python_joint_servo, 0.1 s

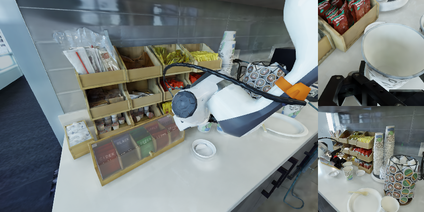R joints 16 28 -1 -116 -65 116 -41, 585 -37 76, 16 -80 -57, -98 -20 1, 80. Camera 378 476 418, 63 -62 -47, -71 -71 -2
arm.servo_j([0.280, 0.494, -0.023, -2.021, -1.135, 2.030, -0.710])
arm.gripper.move(0.080)

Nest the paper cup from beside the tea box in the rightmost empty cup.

arm.servo_j([0.277, 0.464, -0.020, -2.031, -1.125, 2.023, -0.729])
